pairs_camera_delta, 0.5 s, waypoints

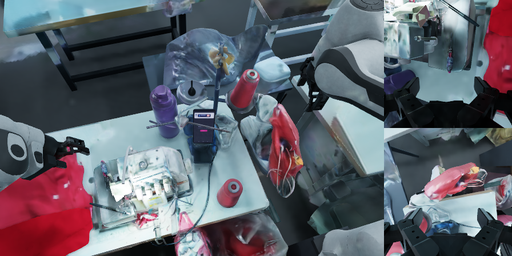R 337 -94 823, -2 46 89, 6 89 -46, 85. L -364 96 859, 37 33 87, -86 47 19, 85. Camera 1048, 0 -49 -87

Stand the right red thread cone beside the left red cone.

R: position x=-99 y=-86 z=+6 rotation rx=+0.9 ry=+6.3 rz=+19.5 | L: position x=+0 y=+0 z=+0 rotation rx=+0.0 ry=+0.0 rz=+0.0 grip=+1
